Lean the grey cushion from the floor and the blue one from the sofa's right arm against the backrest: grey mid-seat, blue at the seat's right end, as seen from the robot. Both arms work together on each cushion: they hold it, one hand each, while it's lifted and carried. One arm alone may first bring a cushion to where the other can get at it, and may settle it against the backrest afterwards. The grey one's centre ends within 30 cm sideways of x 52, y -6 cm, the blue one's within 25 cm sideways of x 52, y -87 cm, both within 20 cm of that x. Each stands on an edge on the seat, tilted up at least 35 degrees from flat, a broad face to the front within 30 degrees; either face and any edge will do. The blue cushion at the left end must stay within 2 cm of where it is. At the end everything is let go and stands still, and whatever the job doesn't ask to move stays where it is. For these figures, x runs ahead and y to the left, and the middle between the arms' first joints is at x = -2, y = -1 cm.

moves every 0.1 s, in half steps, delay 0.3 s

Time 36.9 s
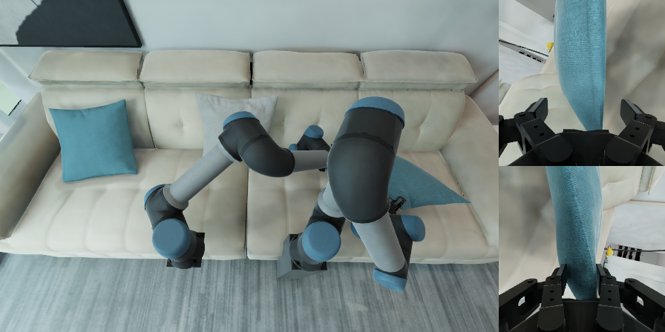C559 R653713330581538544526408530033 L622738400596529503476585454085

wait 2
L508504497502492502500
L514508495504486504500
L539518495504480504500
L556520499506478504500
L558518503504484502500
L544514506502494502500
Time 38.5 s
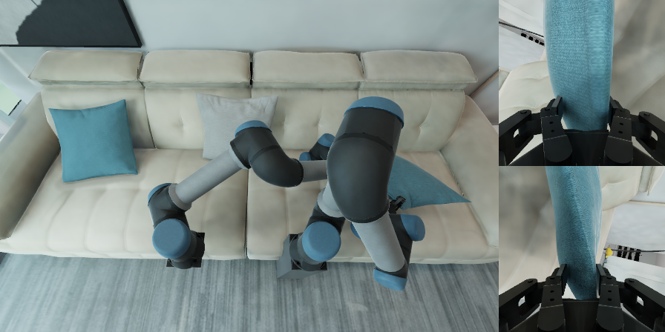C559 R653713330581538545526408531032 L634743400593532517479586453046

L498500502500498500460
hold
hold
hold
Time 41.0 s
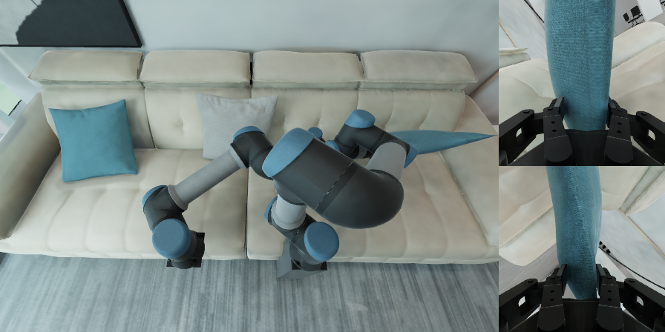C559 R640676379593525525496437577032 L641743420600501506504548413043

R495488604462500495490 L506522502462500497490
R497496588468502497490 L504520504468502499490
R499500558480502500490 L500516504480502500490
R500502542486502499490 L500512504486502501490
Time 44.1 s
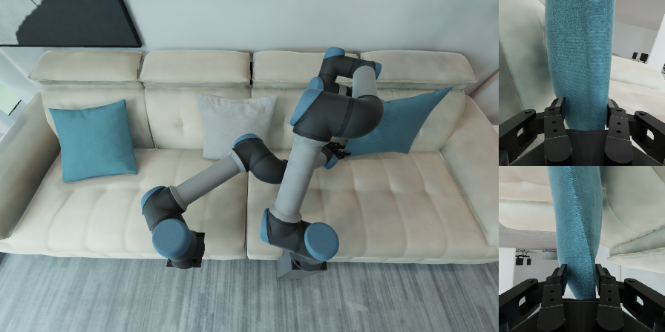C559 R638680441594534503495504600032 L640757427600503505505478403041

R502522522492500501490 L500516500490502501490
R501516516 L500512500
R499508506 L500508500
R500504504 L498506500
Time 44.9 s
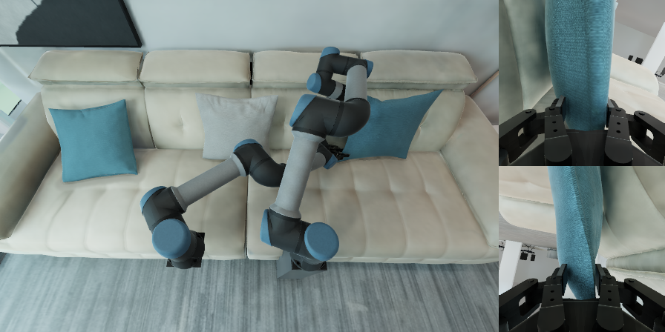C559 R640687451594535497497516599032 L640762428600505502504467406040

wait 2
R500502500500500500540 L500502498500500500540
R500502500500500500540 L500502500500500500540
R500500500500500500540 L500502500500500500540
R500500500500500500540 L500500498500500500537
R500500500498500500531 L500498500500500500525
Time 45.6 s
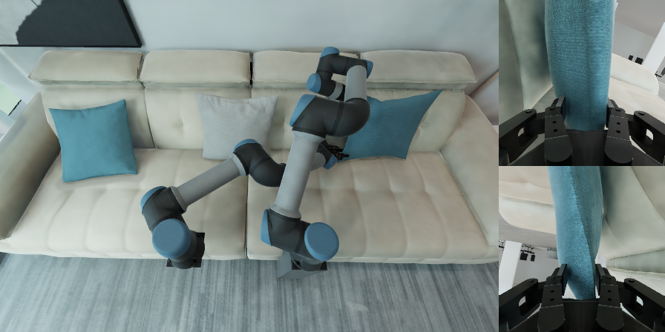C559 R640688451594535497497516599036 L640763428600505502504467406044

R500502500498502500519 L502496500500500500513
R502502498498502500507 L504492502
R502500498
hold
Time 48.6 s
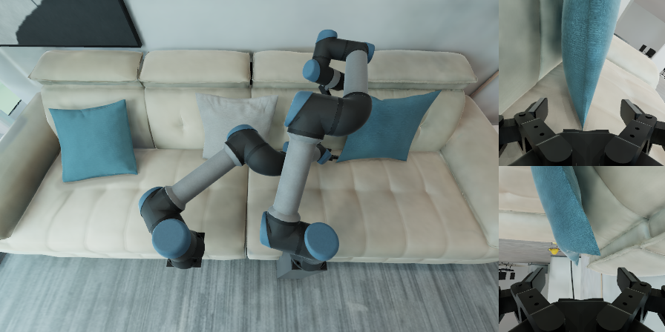C559 R627673454589544513485502599084 L623762425597522503513452413085

hold
hold
hold
hold
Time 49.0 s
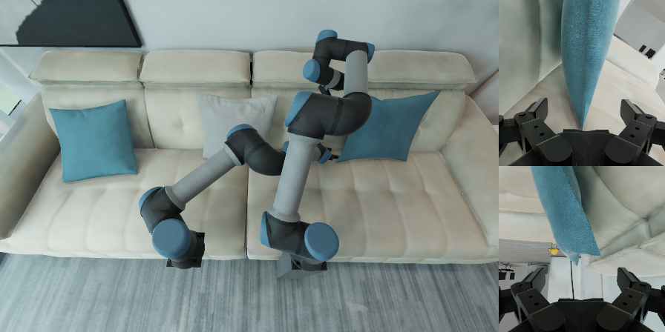C559 R627673454589544513485502599084 L623761425598522503513453413085

hold
hold
hold
hold
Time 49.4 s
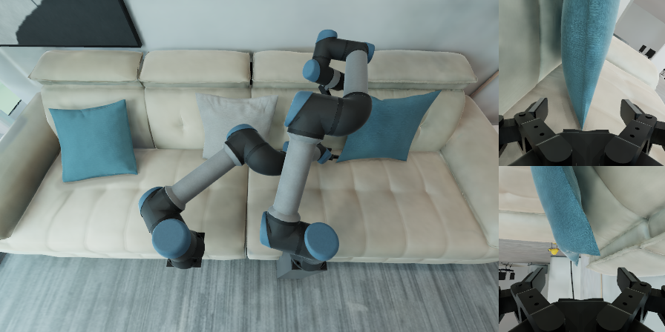C559 R627673454589544513485502599084 L623761425598522503513453413085

hold
hold
hold
hold
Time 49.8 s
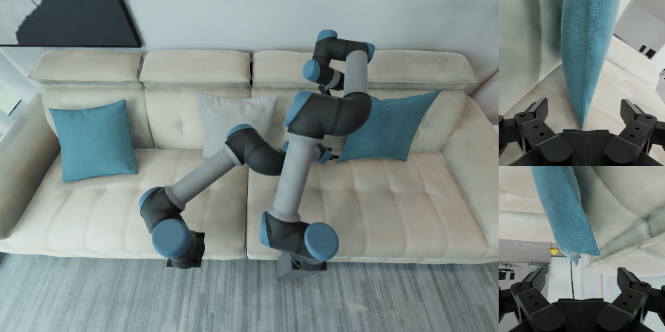C559 R627673454589544513485502599084 L623761425598522503513453413085

hold
hold
hold
hold
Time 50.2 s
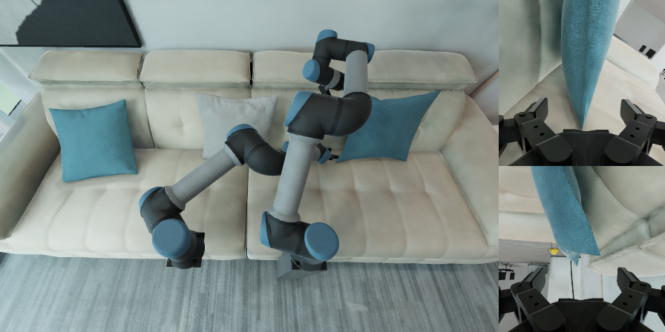C559 R627673454589544513485502599084 L623761425598522503513453413085

done
